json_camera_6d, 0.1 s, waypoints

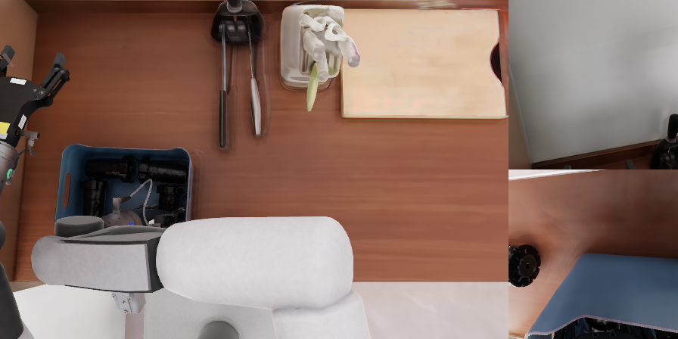R -171 81 795, 24 -11 96, -97 -9 23, 49. L -320 -159 593, 16 -91 38, 99 16 -2, 70. Camera 849, 0 -16 -99
{"right": {"position": [-0.171, 0.081, 0.795], "rotation": [-0.064, 0.989, 0.133, -0.969, -0.093, 0.228], "gripper": 0.049}, "left": {"position": [-0.320, -0.159, 0.593], "rotation": [0.041, -0.376, -0.926, 0.986, 0.164, -0.023], "gripper": 0.070}}

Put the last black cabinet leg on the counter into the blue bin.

{"right": {"position": [-0.177, 0.069, 0.735], "rotation": [-0.063, 0.989, 0.135, -0.971, -0.092, 0.222], "gripper": 0.050}, "left": {"position": [-0.320, -0.159, 0.593], "rotation": [0.041, -0.376, -0.926, 0.986, 0.164, -0.023], "gripper": 0.070}}
